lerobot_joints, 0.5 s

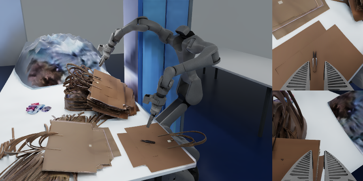R joints 53 24 127 -103 -170 -14 26, 556 -579 361, 35 -48 -81, -25 -88 41, 33. L joints -52 88 143 -110 -61 48 -28, 433 358 152, 18 -28 -94, -64 -76 10, 41. Camera 1016 1682 920, -32 -88 -34, -94 35 0
{"right_j1.pos": 53.5, "right_j2.pos": 24.3, "right_j3.pos": 126.7, "right_j4.pos": -103.0, "right_j5.pos": -170.4, "right_j6.pos": -14.0, "right_j7.pos": 26.4, "right_grip.pos": 28, "left_j1.pos": -51.8, "left_j2.pos": 88.4, "left_j3.pos": 143.3, "left_j4.pos": -110.0, "left_j5.pos": -61.0, "left_j6.pos": 48.3, "left_j7.pos": -28.1, "left_grip.pos": 35}

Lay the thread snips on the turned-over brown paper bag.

{"done": true}
